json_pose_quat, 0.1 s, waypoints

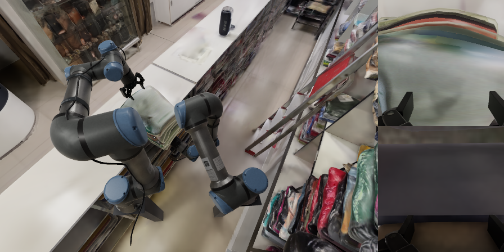R 442 164 277, 57 76 31, -80 60 1, 88. L 526 253 558, -2 -21 -98, 78 -62 12, 87. Camera -197 1 1326, 53 -3 -85, -7 -100 0
{"right": {"position": [0.442, 0.164, 0.277], "rotation": [0.723, -0.260, 0.527, 0.363], "gripper": 0.088}, "left": {"position": [0.526, 0.253, 0.558], "rotation": [0.090, 0.898, 0.427, -0.056], "gripper": 0.087}}

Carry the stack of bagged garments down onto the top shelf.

{"right": {"rotation": [0.724, -0.265, 0.524, 0.363]}, "left": {"position": [0.405, 0.099, 0.544], "rotation": [0.032, 0.913, 0.401, -0.065], "gripper": 0.088}}
